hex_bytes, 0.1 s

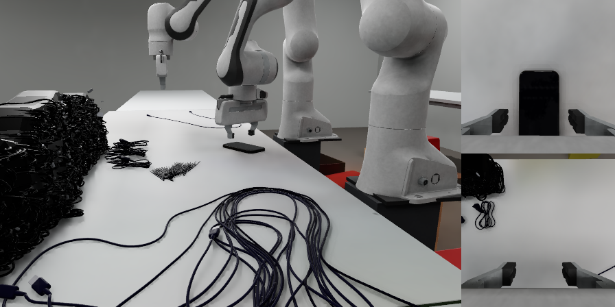R -252 69 1400, 0 100 1, -16 -1 99, 59. L 34 211 1178, -2 100 1, 75 1 66, 77. Camera 261, 0 23 97, 100 0 0

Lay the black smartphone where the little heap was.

80080080080080080038A79D7A56FB7F980480A001
